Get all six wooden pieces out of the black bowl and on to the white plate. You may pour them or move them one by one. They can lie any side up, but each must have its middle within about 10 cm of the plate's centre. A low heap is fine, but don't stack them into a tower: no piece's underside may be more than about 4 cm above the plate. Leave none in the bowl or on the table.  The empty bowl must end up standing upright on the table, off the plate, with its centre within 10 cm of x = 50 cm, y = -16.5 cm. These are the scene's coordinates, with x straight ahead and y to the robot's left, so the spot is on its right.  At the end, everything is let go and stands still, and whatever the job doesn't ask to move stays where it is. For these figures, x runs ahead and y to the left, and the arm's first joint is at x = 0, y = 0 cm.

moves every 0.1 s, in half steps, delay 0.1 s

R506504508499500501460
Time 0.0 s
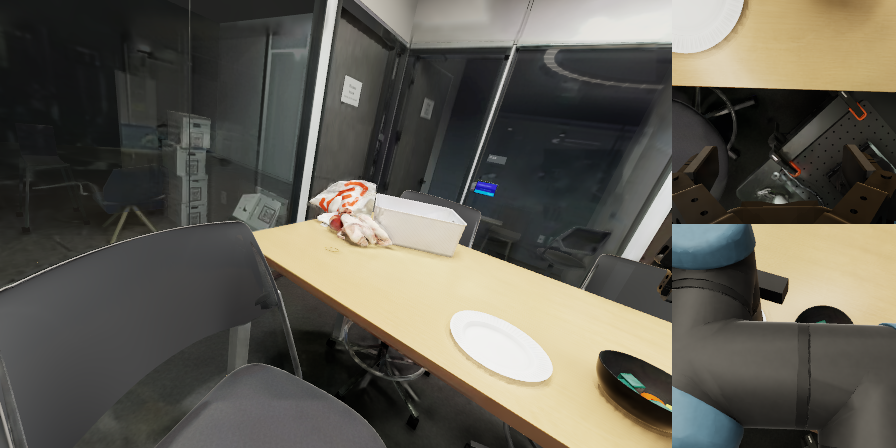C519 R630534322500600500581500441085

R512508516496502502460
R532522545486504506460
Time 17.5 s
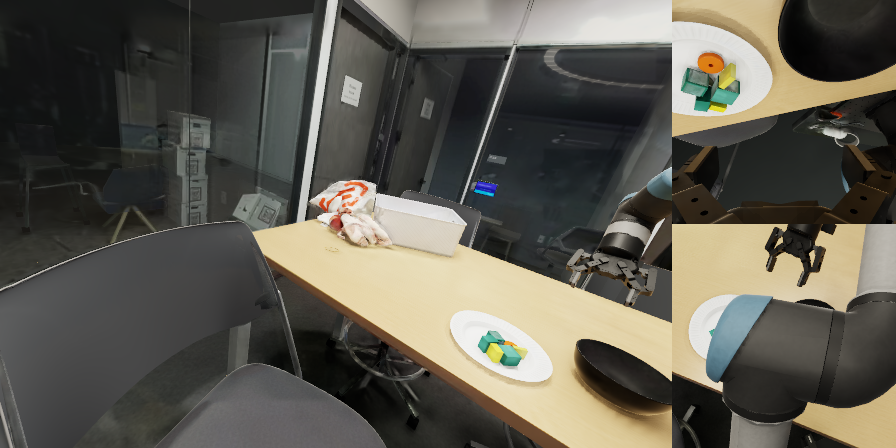C519 R664561383447570451561491421085

R501490501
R501494501
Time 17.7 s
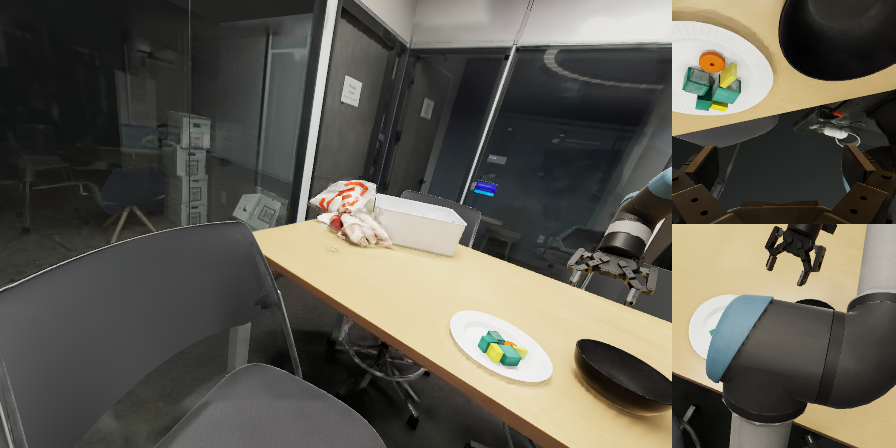C519 R664560383447570452561492421085

hold
hold
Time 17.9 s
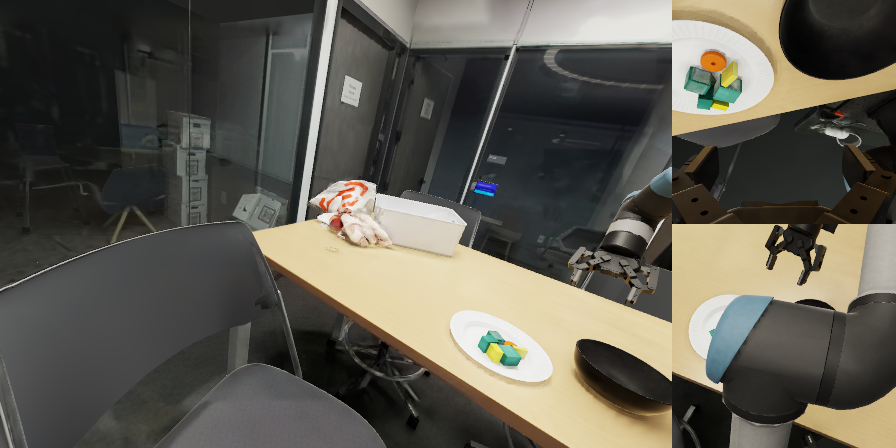C519 R665559383447570453560492421085

hold
hold
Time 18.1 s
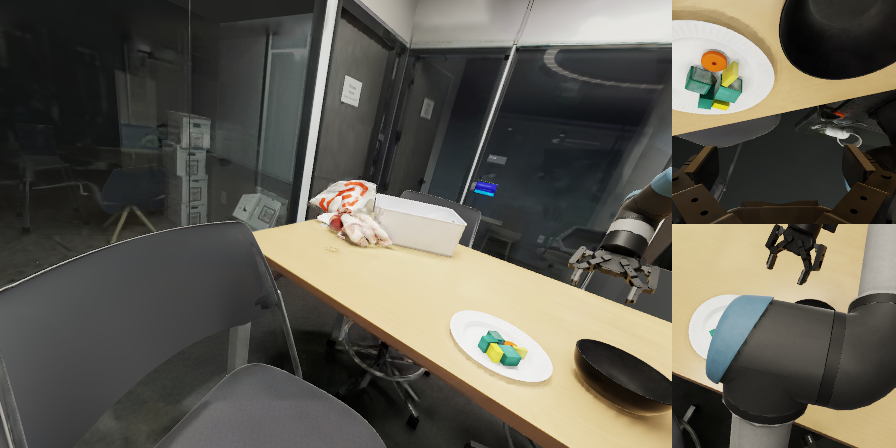C519 R665559383447570453560492421085

hold
hold
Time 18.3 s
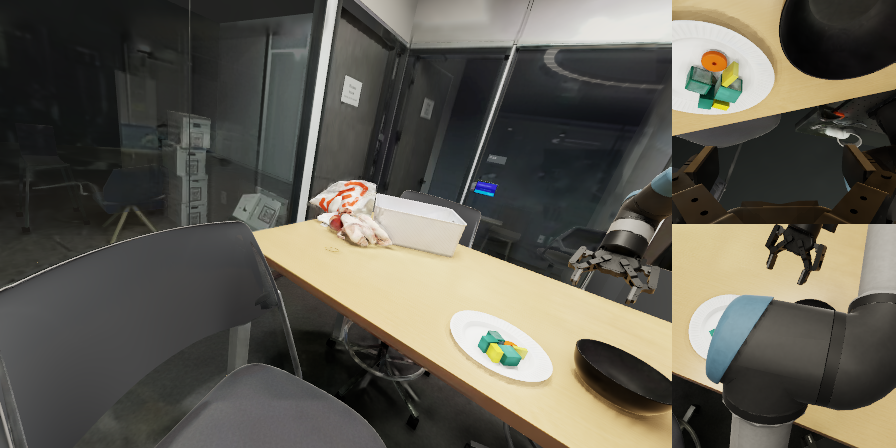C519 R665559383447570453560492421085

hold
hold
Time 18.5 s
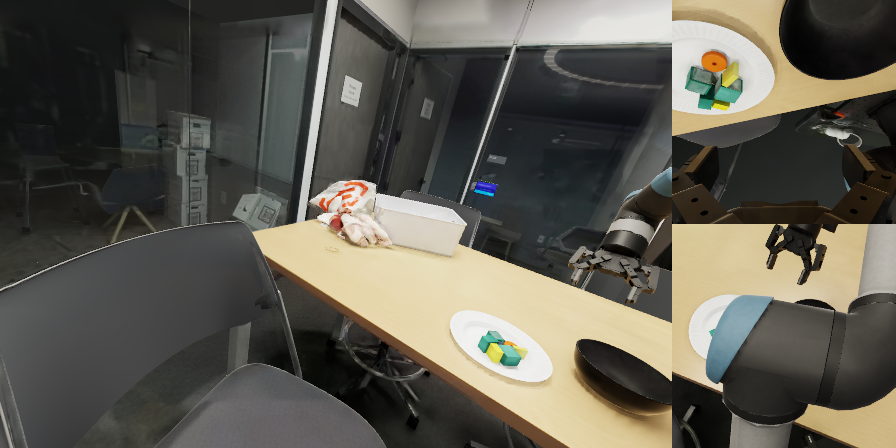C519 R665559383447571453560492421085

hold
hold
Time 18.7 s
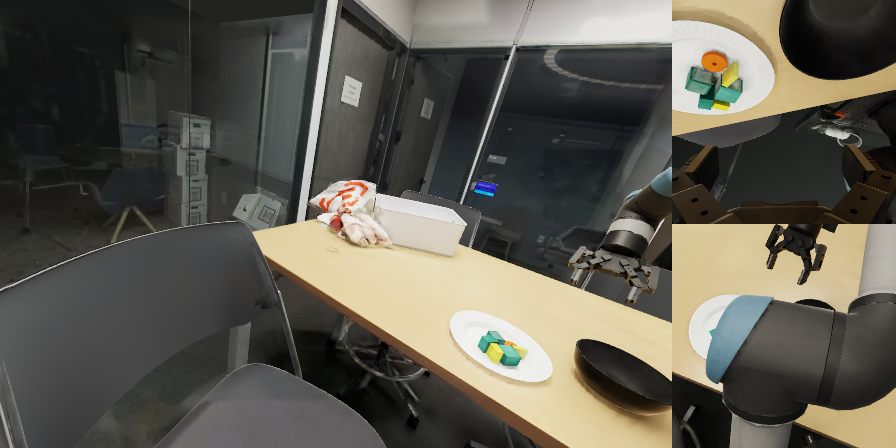C519 R665559383447571453560492421085

hold
hold
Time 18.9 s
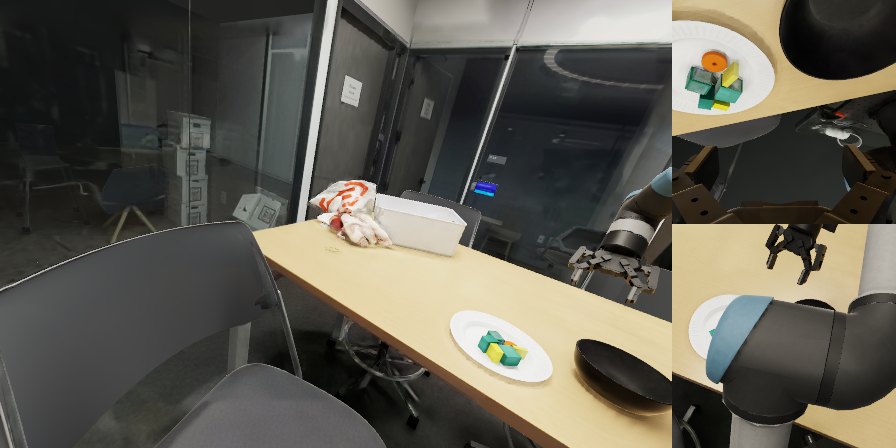C519 R665559383447571453560492421085

hold
hold
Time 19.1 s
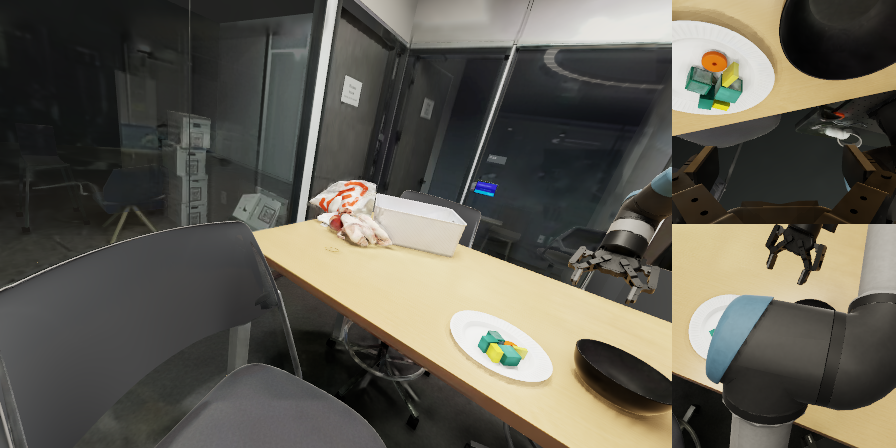C519 R665559383447571453560492421085

done
